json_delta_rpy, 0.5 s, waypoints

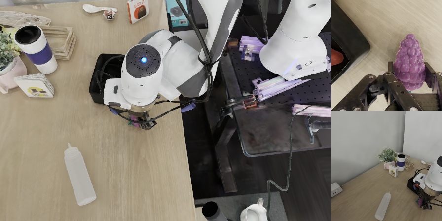R 515 155 31, 12 -15 -98, -56 80 -19, 46. Camera 468 526 757, -6 -47 -88, -99 12 0

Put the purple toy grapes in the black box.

{"arm": {"position": {"x": -3.6, "y": -23.2, "z": 103.9}, "rotation": {"roll": 2.4, "pitch": 3.0, "yaw": 0.1}, "grip": 0.07}}
